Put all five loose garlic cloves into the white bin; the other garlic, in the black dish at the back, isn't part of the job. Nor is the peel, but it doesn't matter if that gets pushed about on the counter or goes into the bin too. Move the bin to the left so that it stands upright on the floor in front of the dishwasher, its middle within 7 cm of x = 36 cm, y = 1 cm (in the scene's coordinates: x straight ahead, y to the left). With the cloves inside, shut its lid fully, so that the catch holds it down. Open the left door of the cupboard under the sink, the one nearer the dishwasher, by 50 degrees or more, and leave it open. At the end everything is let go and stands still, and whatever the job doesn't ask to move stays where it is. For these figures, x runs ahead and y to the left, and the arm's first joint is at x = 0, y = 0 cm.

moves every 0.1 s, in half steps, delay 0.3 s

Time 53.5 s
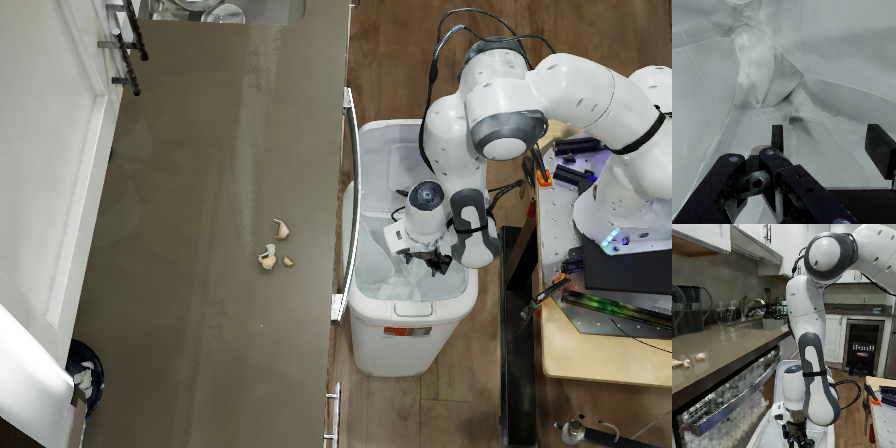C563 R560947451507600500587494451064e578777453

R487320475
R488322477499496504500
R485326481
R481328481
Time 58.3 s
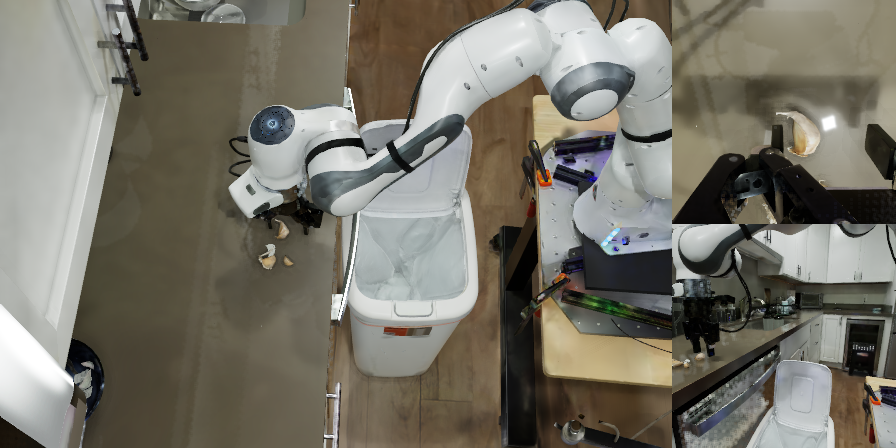C563 R487849427503600501598498481064e598746449

R487506500
R492498498
R495494494
R497492495
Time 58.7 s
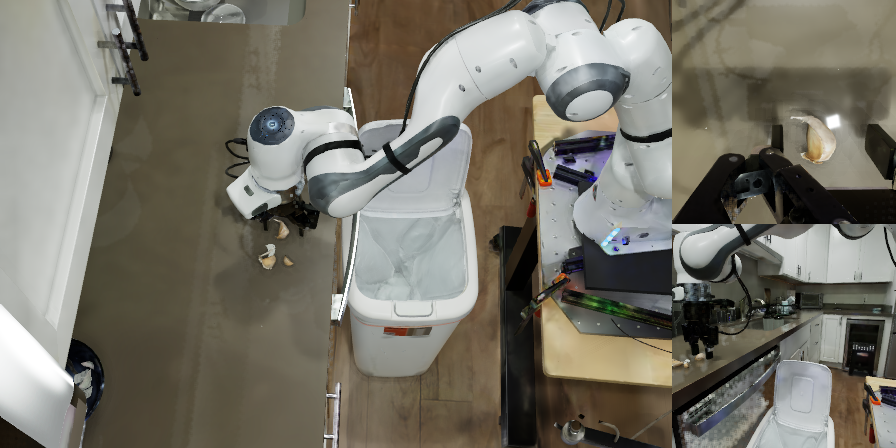C563 R485851427500600500599500483064e597747449

R499496497
hold
hold
R503502503
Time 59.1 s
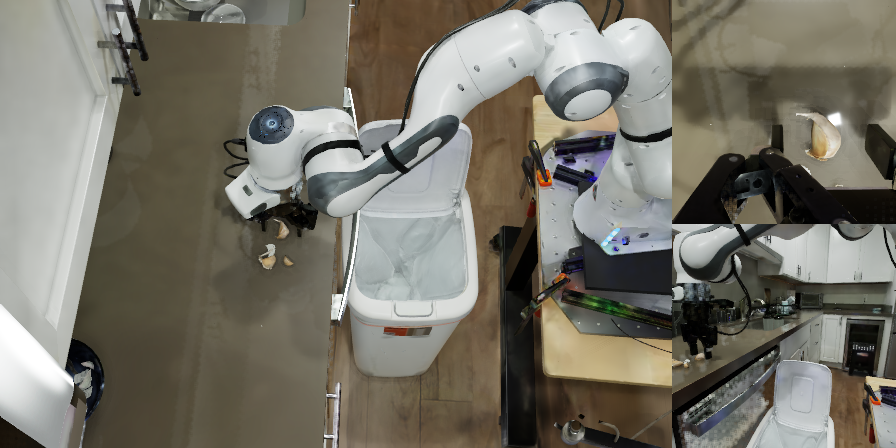C563 R484851427500600499599500484064e596748450

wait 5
R502498501503500499460
R502498501503500499460
R502498501503500499460
R501500498500500500460
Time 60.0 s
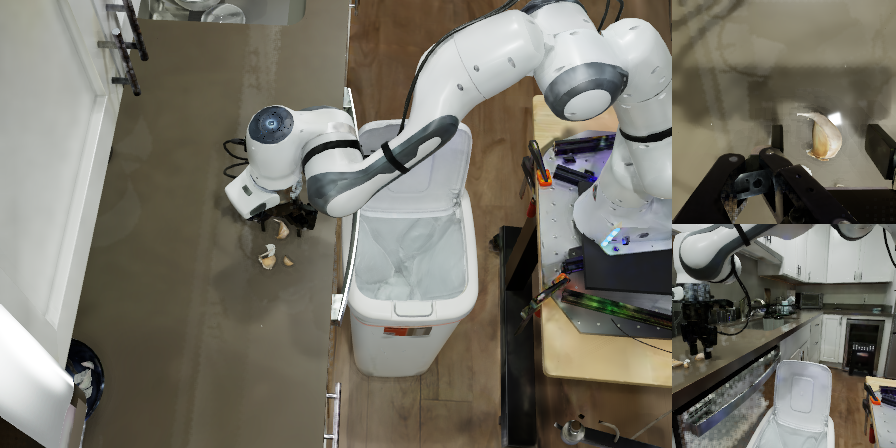C563 R484851427500600499599500484063e596748450

R501500498500500500460
R501500498500500500467
R501500498500500500477
R501500498500500500482
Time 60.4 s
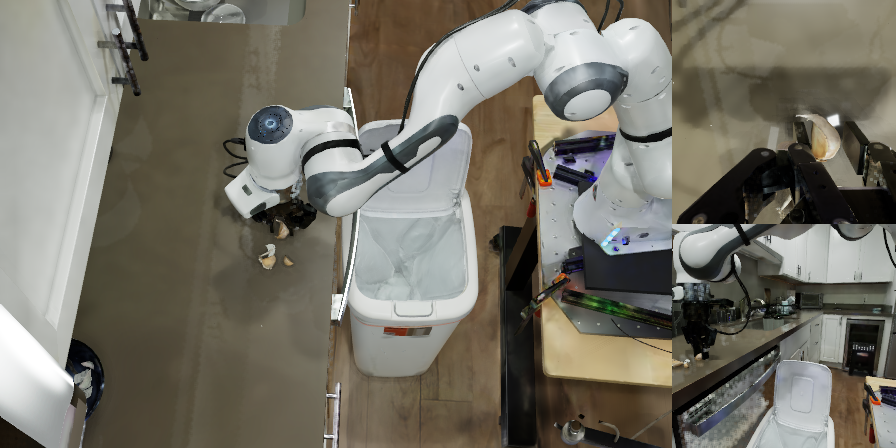C563 R484851427500600500599500484028e596748450

R501500498500500500482
R501500498500500500482
hold
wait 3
R504478501
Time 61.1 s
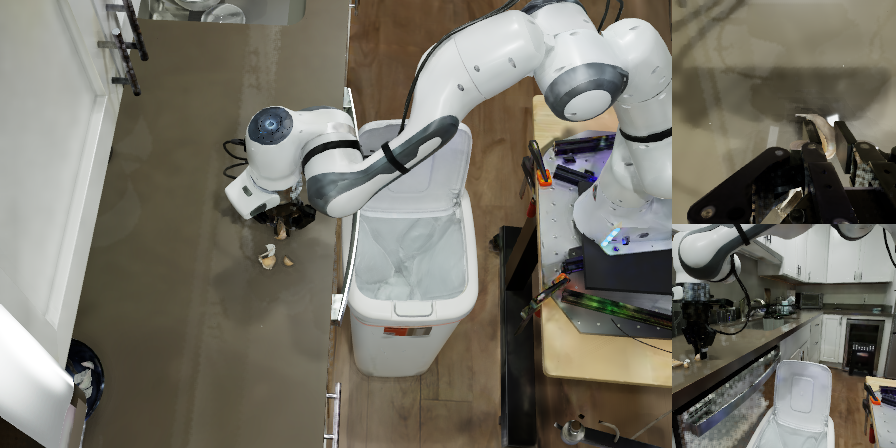C563 R484851427500600500599500484018e597748449

R508454502
R534422504
R562396509
R591412511
R615438515
R631470518
R609490513
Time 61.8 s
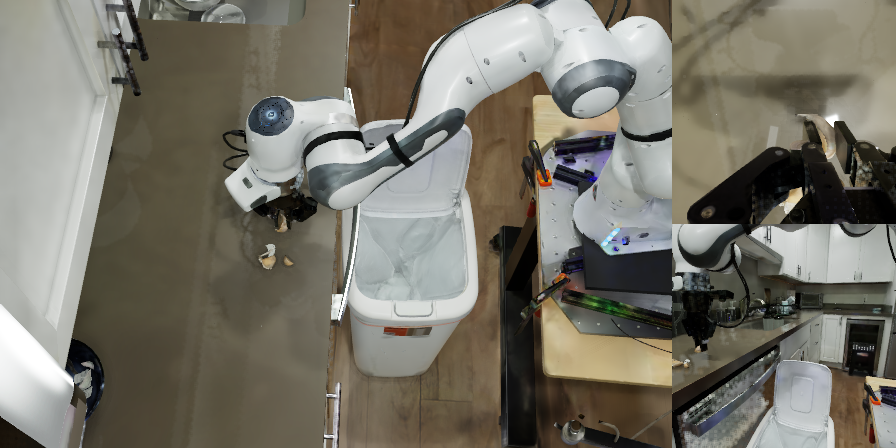C563 R486842428500600501599500484018e600745449

R607500514494500500490
R603504513493500502490
R610506515493500502490
R591504511492498504490
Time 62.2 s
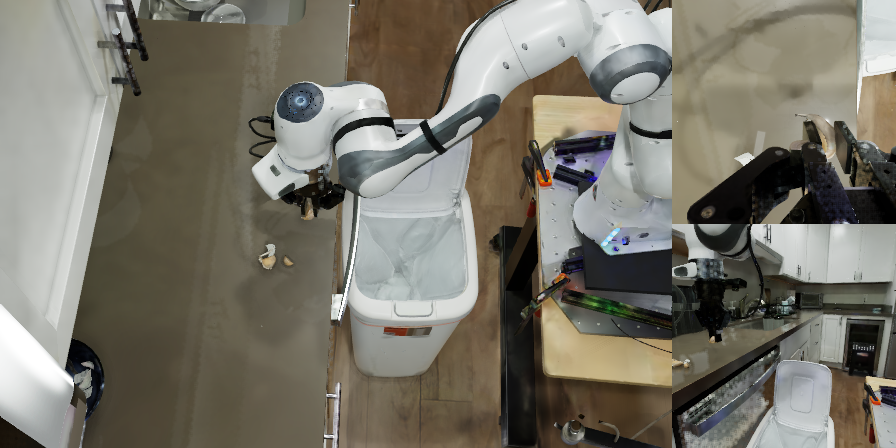C563 R499836430502600503599498484018e611736450

R593510512494498506490
R596518513494498506490
R606526516494498506490
R586520512494498506490
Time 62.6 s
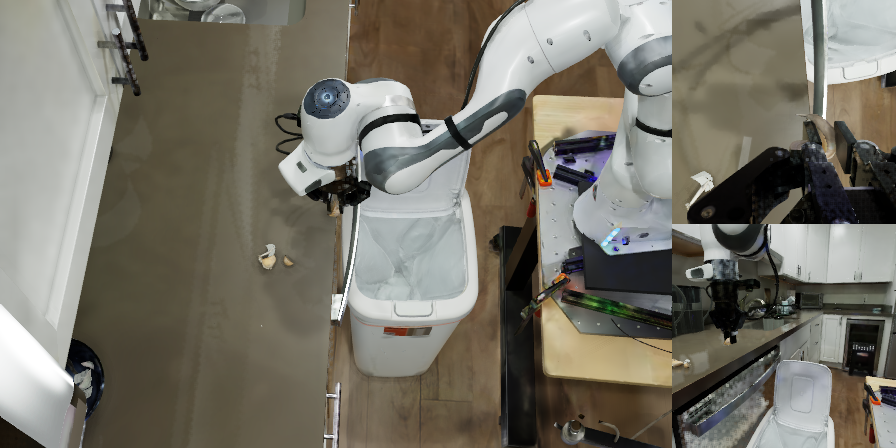C563 R510837432504600503598496483018e620732450

R583532515494498506490
R581544517494498506490
R585558518494498506490
R569548515494498506490
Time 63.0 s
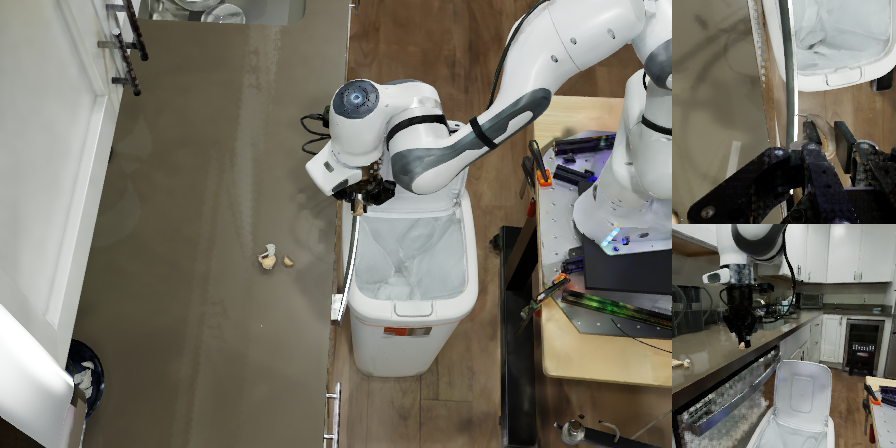C563 R522840434505600503598496483018e628728450

R564554516494500506490
R560560516494500506490
R563572520494500506490
R552558516494500505490
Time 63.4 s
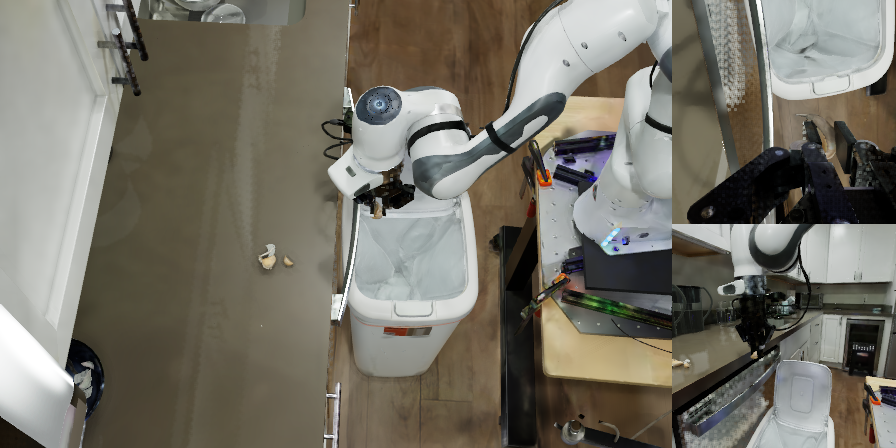C563 R531847436505600502598495483018e633727450

R549562517494506505490
R545568518494512505490
R547582519496518507490
R539568516496516505490
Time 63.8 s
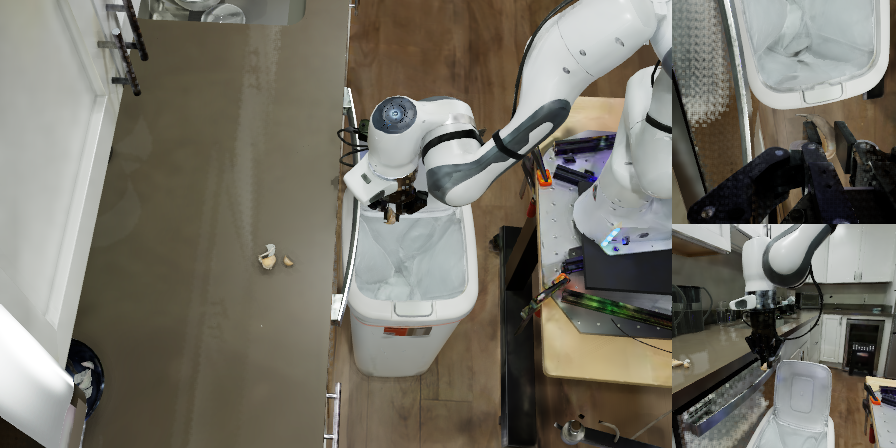C563 R537857437506600502598495482018e633727450

R537576516496518505490
R533580516496520505490
R535590517498522506490
R531574516499516504490
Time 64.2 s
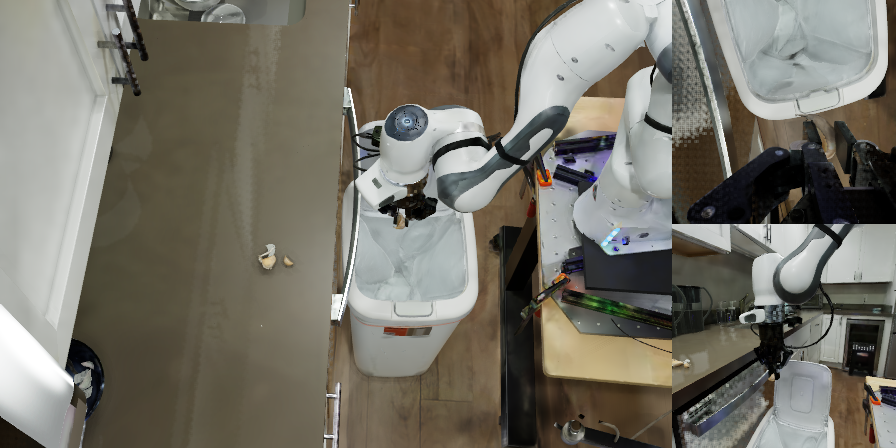C563 R543866439506600501597495477018e631727450

R530578518499516504490
R527582521501518504490
R528592523501520504490
R525574520501516504490
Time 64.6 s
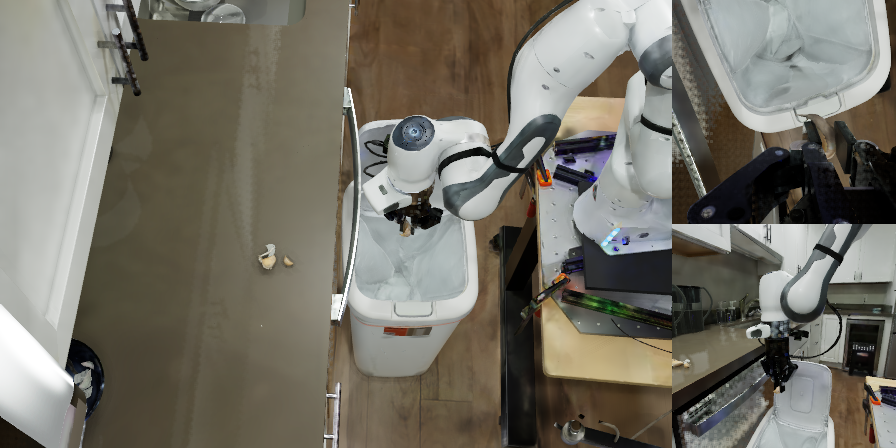C563 R547877440506600500595494468018e625729451

R524580518501516503490
R524582518501516504490
R524592516501518504490
R523574513501514504490
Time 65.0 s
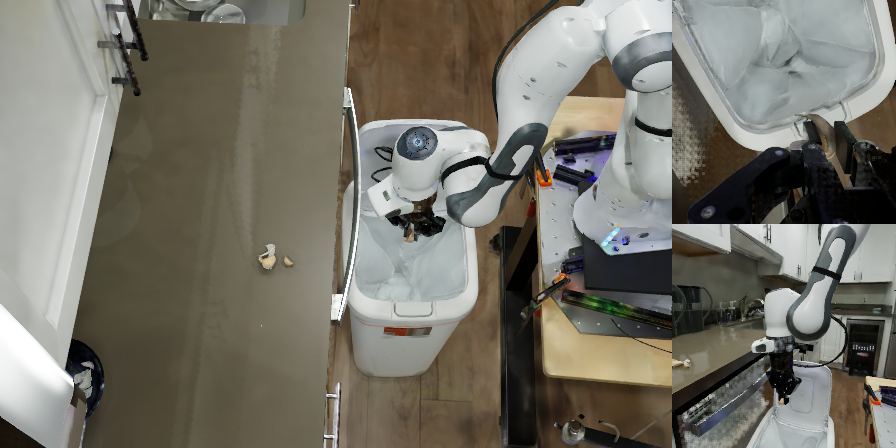C563 R550888442506600500592494460018e617733452

R524578512501516504490
R522582511501516504490
R519590512501518504490
R515572511501514504490
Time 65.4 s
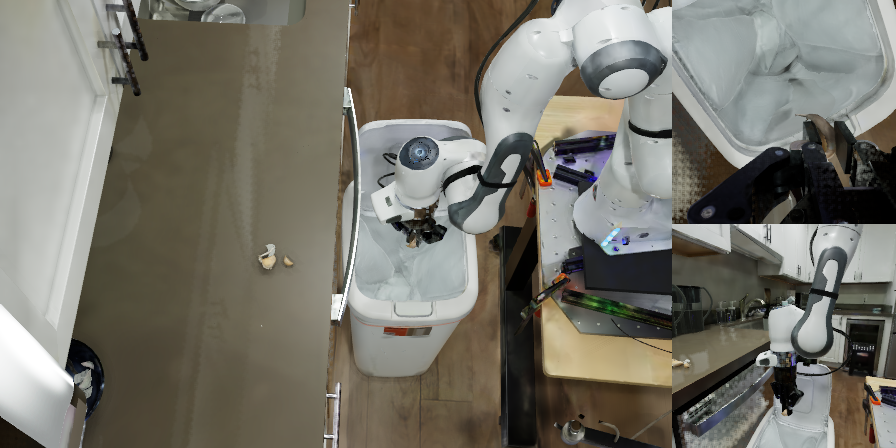C563 R552900444507600500588494453018e608738453

R513578512501516503490
R508582513501518504490
R510592514501520504490
R509574511501516504490
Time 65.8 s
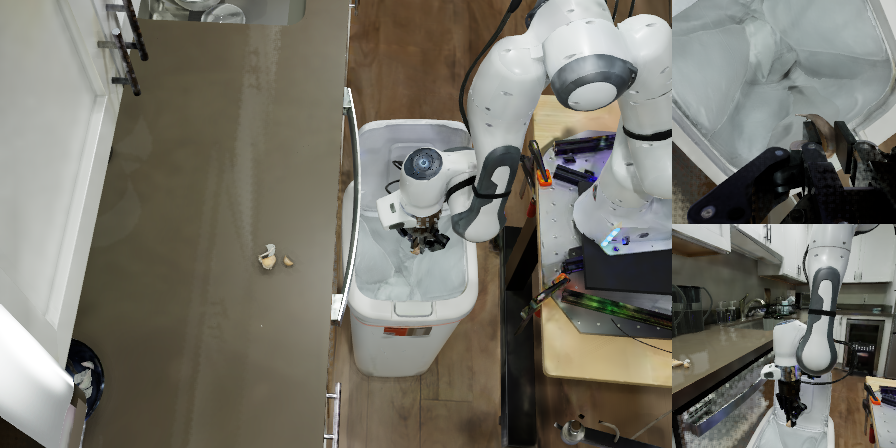C563 R556911446507600500584494446018e599745452

R509580511501516504490
R509582511501518504490
R510590514501520504490
R508572513501516504490
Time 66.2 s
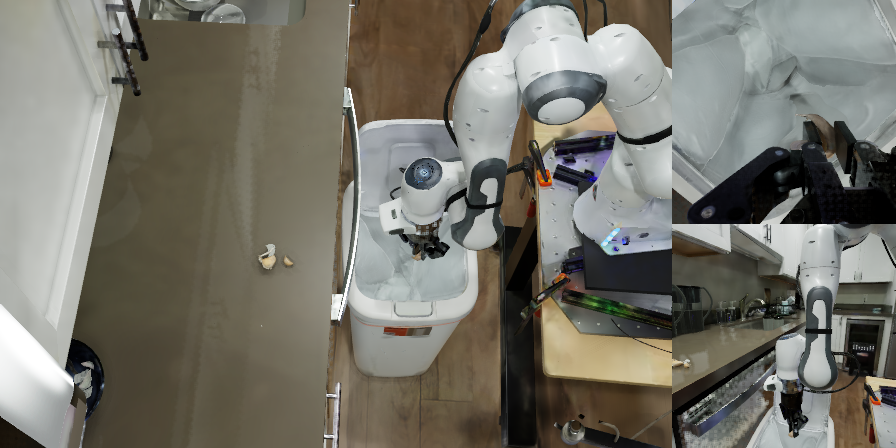C563 R558922447508600500580493440018e591754452

R508574513503518505490
R507570513503518505490
R505568512503518505490
R505562512502516507490
